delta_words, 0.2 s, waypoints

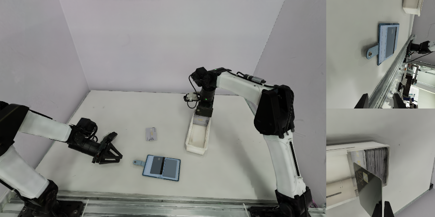R 229 528 647, 16 90 40, 26 -43 86, 2. L -180 599 378, 88 47 -10, 47 -88 -4, 30. Camera 664, 1 65 76, 100 -2 0

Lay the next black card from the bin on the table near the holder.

R left 4 up 6 near 3 tipleft 1 close 2 L right 0 tipaway 0 close 1
